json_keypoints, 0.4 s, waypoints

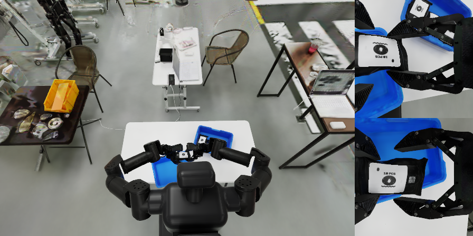R 393 -6 194, 8 57 -82, 100 0 10, 59. L 388 37 192, 7 -55 -83, -100 0 -8, 88. Camera -133 47 1540, 55 1 -84, -3 -100 -2
{"right": {"points": [383.8, -74.2, 291.8, 354.1, -5.7, 189.9, 432.9, -6.0, 197.5]}, "left": {"points": [379.8, 103.1, 291.7, 334.2, 37.1, 187.5, 441.6, 36.7, 196.4]}}

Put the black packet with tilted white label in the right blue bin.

{"right": {"points": [383.2, -74.2, 292.2, 373.2, -5.7, 192.3, 411.9, -5.8, 195.9]}, "left": {"points": [377.7, 132.4, 332.8, 333.0, 66.4, 228.1, 440.7, 66.9, 237.7]}}
